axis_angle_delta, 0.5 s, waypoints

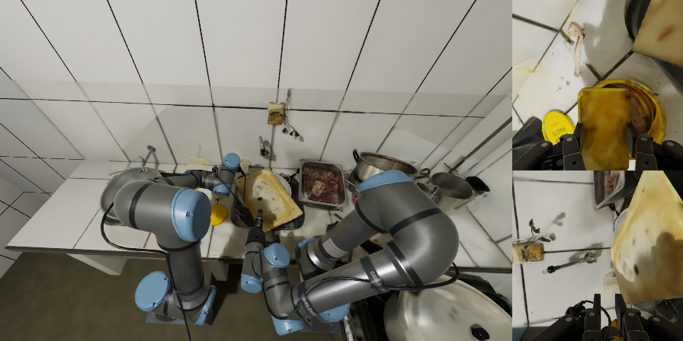R 320 -54 193, 97 -8 -24, -24 6 -97, 20. L 569 190 101, 30 34 -89, -58 -67 -46, 50. Camera -121 -46 984, 67 2 -75, 4 -100 1

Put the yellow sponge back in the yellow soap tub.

right position: 0.0 0.0 0.0; rotation: 0.17 0.83 -0.53 0.3; gripper: 2.0
left position: 0.1 0.1 -1.7; rotation: 0.14 0.49 0.86 0.2; gripper: 0.9
